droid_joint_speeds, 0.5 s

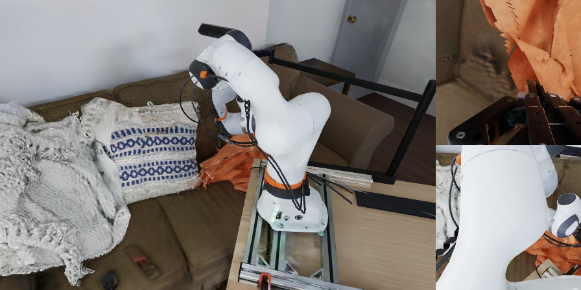R joints -30 64 -33 -120 48 190 -66, 593 80 212, 50 -35 -79, -73 33 -60, 5. Camera -672 38 1041, 78 20 -59, 24 -97 0

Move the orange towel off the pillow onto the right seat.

[-0.33, 0.46, -0.21, 0.59, 0.02, -0.02, 0.27, 1.00]
